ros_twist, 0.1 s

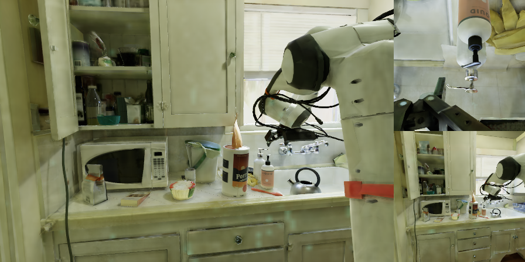R 570 -448 250, 61 -29 -74, 42 91 -1, 88. Camera -81 411 431, 85 -52 -10, -52 -85 -1

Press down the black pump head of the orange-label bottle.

finished: true
